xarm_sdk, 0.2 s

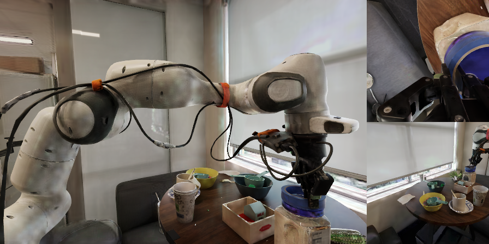R 625 -310 177, 6 -5 -100, 55 83 -1, 13. Camera 169 -554 402, 44 90 -6, 90 -44 -2
arm.set_servo_cartesian([625.3, -309.6, 176.9, -179.6, 4.1, 146.4])
arm.set_gripper_position(124)

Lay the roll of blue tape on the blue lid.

arm.set_servo_cartesian([625.4, -309.6, 176.9, -179.6, 4.1, 146.4])
arm.set_gripper_position(340)
